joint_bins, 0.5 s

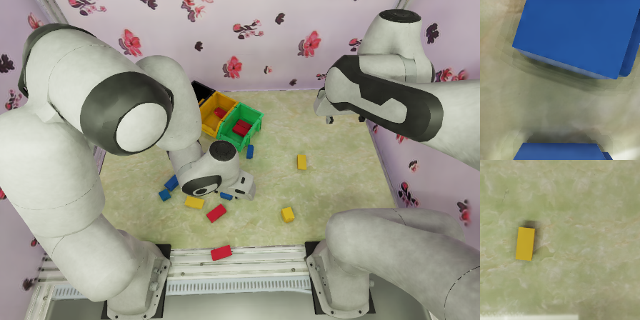R joints 0 -38 1 -158 -1 119 44, 327 -305 316, -2 -3 -100, 4 -100 3, 78. L joints -41 19 -2 -159 23 178 -3, 232 39 26, -1 0 -100, -32 -95 0, 68. Camera -115 1 851, 51 -1 -86, -2 -100 0

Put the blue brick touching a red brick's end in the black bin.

128 128 128 128 128 128 128 255 128 128 128 128 129 128 128 89
